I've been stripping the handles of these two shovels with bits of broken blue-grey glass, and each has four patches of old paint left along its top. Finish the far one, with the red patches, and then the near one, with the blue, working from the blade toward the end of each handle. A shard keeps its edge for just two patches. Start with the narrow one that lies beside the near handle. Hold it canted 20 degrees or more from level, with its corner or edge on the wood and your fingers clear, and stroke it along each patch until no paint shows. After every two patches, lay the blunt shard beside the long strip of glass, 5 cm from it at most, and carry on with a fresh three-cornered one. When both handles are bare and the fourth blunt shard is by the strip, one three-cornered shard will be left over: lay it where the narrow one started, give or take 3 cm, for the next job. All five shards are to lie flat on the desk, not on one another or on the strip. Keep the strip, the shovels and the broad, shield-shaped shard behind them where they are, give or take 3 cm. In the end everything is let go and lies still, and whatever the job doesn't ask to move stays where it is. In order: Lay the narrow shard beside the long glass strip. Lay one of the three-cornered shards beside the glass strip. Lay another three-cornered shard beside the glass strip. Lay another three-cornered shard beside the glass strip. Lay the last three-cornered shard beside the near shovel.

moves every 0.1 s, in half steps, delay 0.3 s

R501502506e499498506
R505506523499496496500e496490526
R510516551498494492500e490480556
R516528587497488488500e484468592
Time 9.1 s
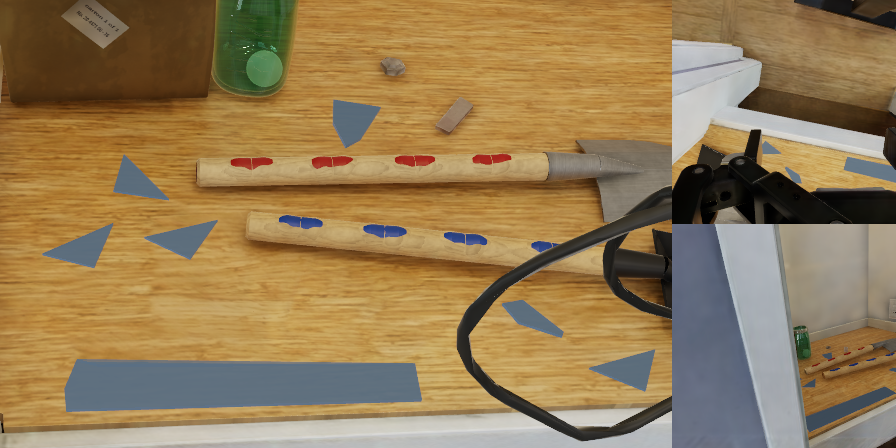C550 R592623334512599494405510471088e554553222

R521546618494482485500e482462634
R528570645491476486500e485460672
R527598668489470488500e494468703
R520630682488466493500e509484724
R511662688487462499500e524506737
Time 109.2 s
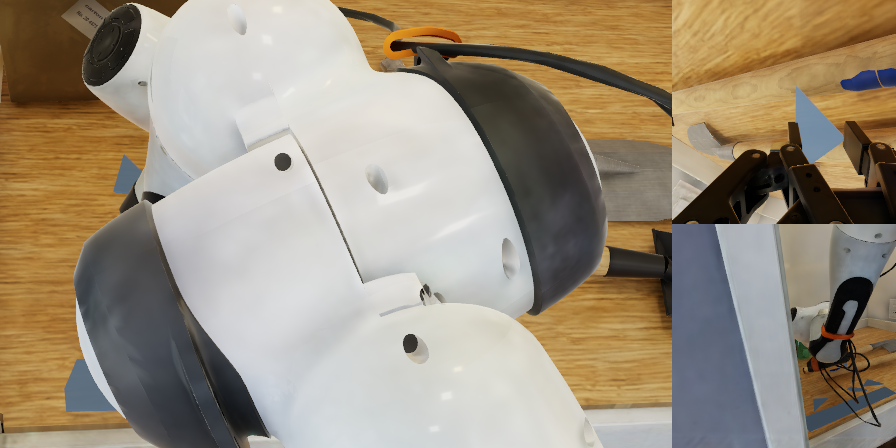C550 R534712430563572527429540558037e513595318

R492512481497506503490
R494512483497506503490
R494512483497506503490
R484512485497504503490
R474514487497504503490
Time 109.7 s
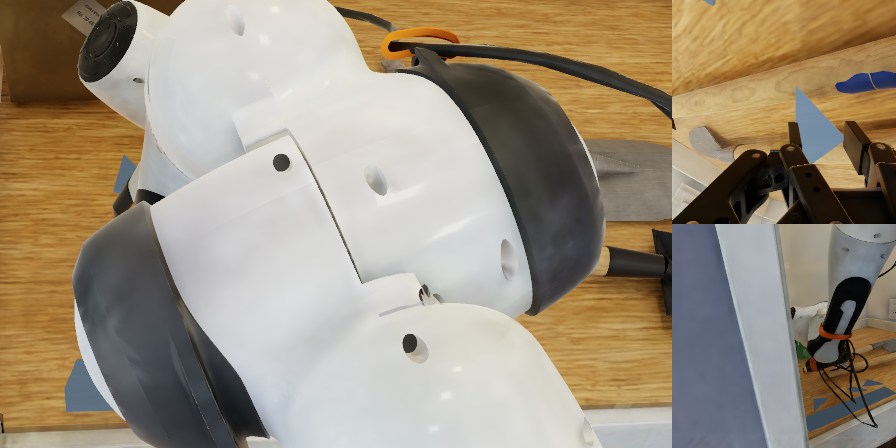C550 R533712430563573526430540560037e513595318

R456514488497504503490
R442514491
R433514493
R431514496
R448512496
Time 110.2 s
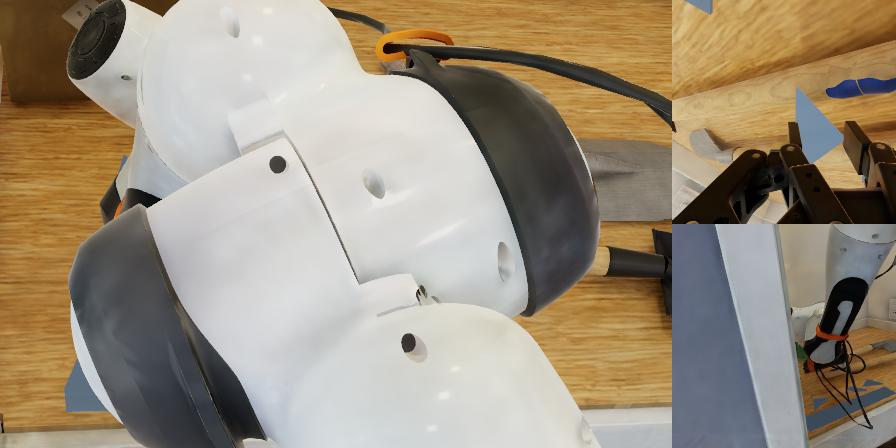C550 R531713429563573525431540560037e512595318

R454512498
R461512499
R461512499
R465512498
R467512498
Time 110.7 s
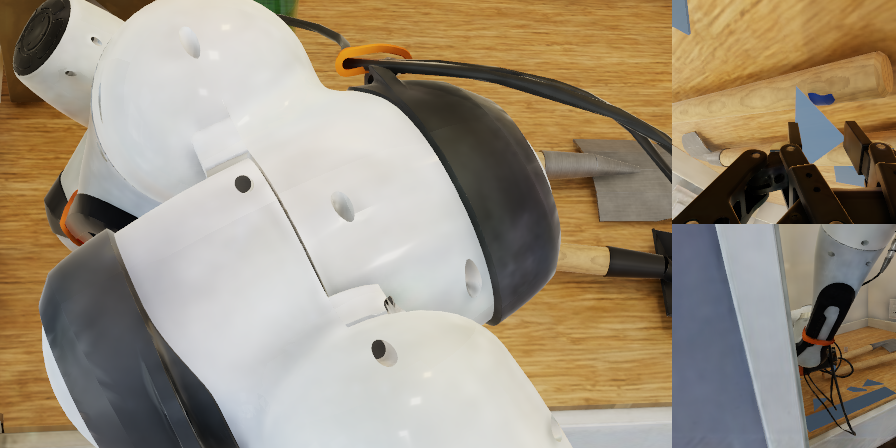C550 R521713429563573524431540560037e509598318

R469512497
R470512497
R469512497
R469512497
R474512496
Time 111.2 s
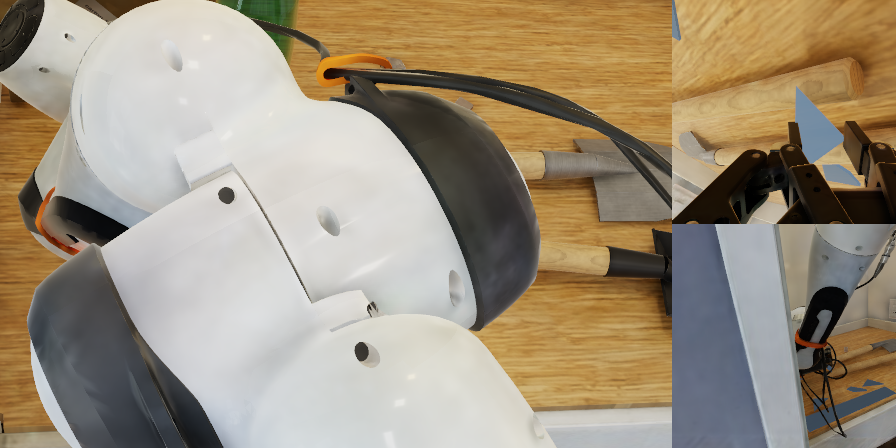C550 R517713429564573524431540560037e508600318

R481512496
R485512495
R486510495
R486510495
R486510495
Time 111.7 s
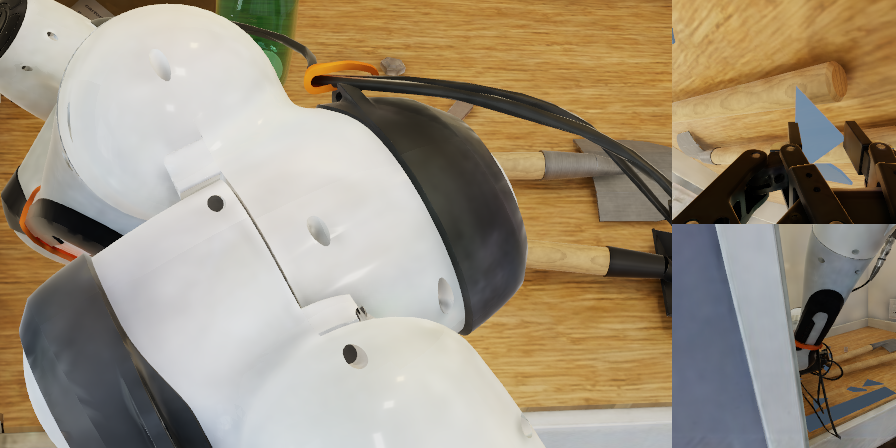C550 R514713429564573524431540560037e507601318

R488510494
R488510494
R491492496
R496474499
R494464485488490509490
R495454470478480511490
R498458455469468516490
R501462444464462521490
R505470435460458524490
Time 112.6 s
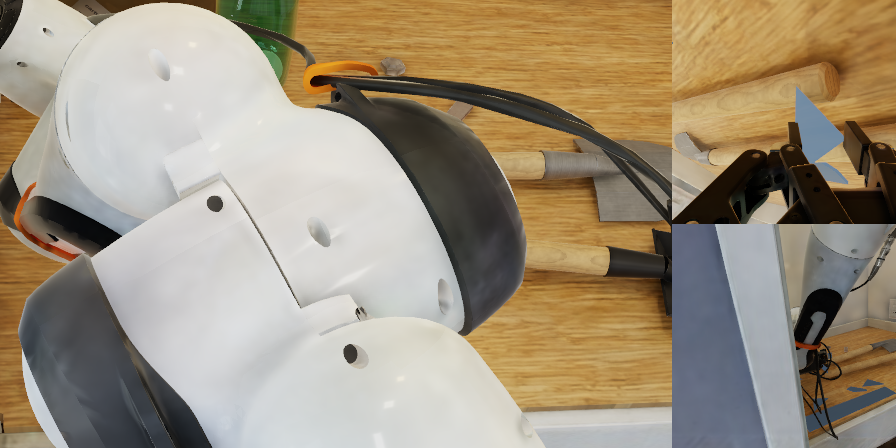C550 R512713429563574524430540559037e508600318

R506476431460456524490
R506480427463452525490
R503484425467450524490
R503486425469450524490
R503486423471450523490
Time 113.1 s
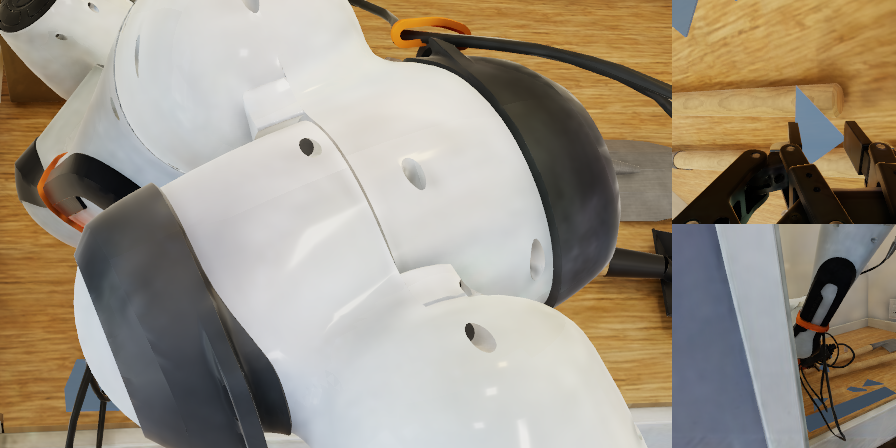C550 R510711424551583521417542536037e514591317

R503486425473448525490
R504486427475448524490
R504488427477446524490
R504488427479446525490
R504490429483446524490
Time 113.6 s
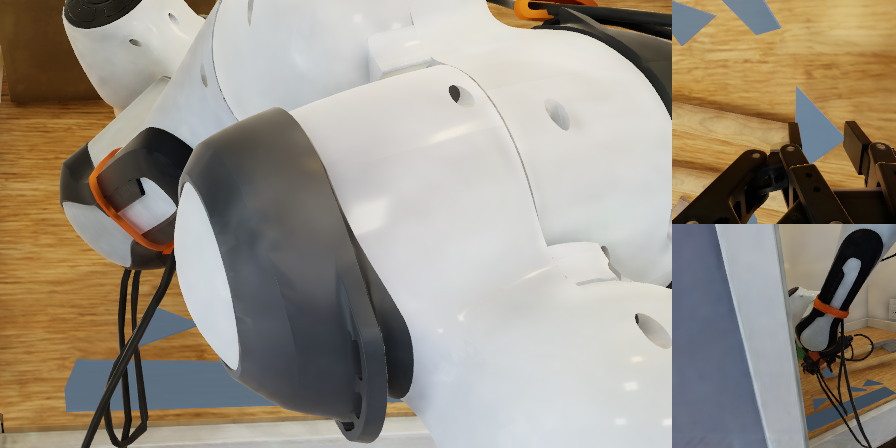C550 R508713414532593516405532500037e524582315

R504492429485446524490
R504494431487444526490
R504498431489444525490
R508492447494458518490
R510494455497466513490
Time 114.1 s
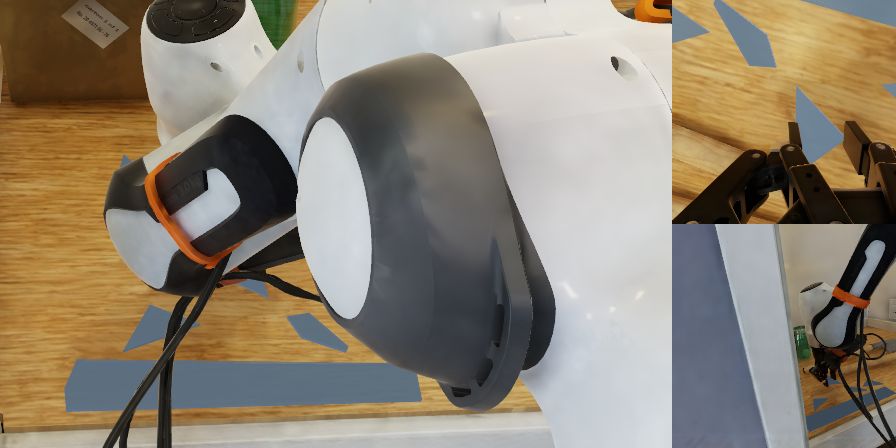C550 R507716405515598511406518470037e534577315

R507496461498472511490
R504498464500474510490
R505498468500476510490
R508500473500480510490
R510502479501484506490
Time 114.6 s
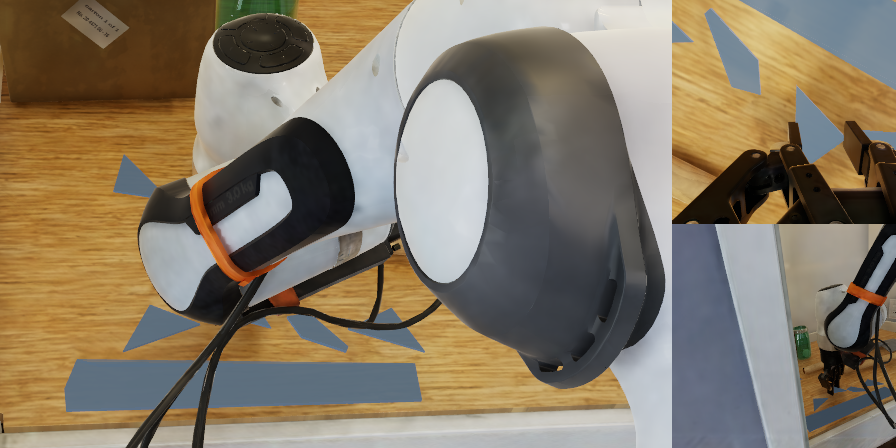C550 R506719398501600507415504448037e542576316

R511504485501490504490
R508508490502492501490
R506506492502494501490
R507502494502494501490
R509496496502494501490
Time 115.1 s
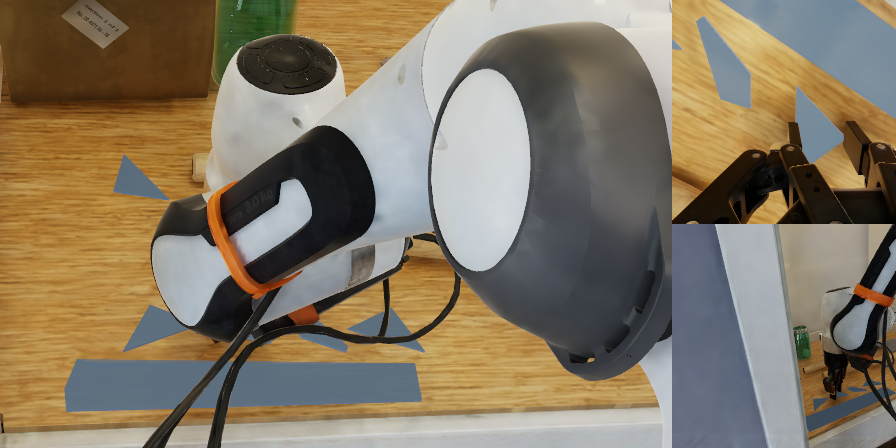C550 R506722394496600505420500440037e545576316

R509494496504494501490
R509494496504494501490
R509494496502494501490
R511494495
R511494495
R511494493
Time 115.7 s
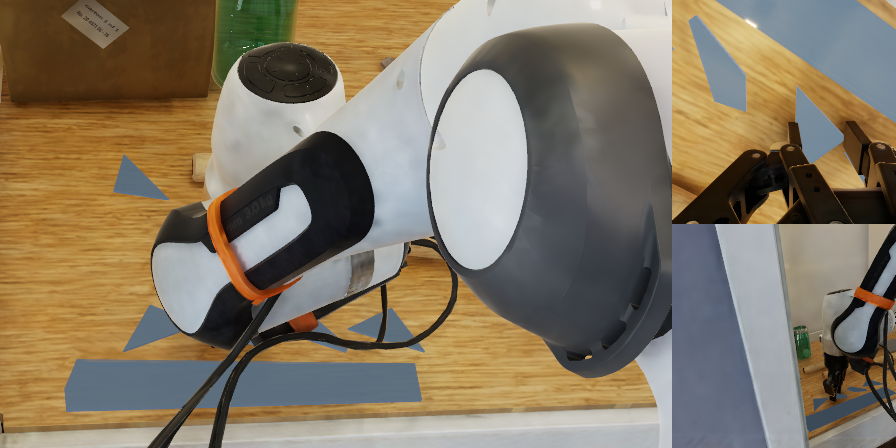C550 R505723394495600506420499439037e546577317

R509494494
R507494494
R501494496
R497494497
R496494499
